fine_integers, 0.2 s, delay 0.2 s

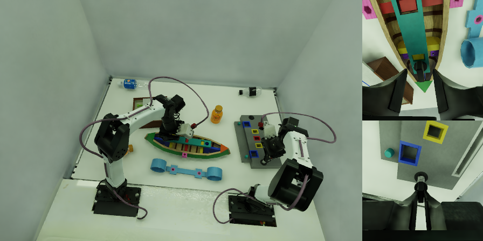R 205 -388 96, 19 7 -98, 34 -94 0, 11. L 279 105 108, -5 -20 -98, -98 22 1, 50. Camera -195 21 944, 56 2 -83, 7 -100 2
20485,-38766,9567,-30442,-5387,-3134,1072,27918,10458,10769,18559,-23222,1814,4950

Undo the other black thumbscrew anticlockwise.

20485,-38766,9567,-30465,-5379,-3113,0,27870,10390,10763,18535,-23205,1853,4636
